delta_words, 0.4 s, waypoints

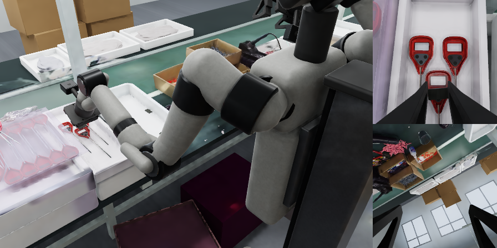R 242 292 960, -52 63 57, -85 -41 -32, 89. L -347 592 854, -39 82 41, 72 0 69, 27. Camera 726, 0 57 82, 100 0 0

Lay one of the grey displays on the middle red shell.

R close 1 L left 2 down 1 away 3 tipaway 1 cw 1 close 4
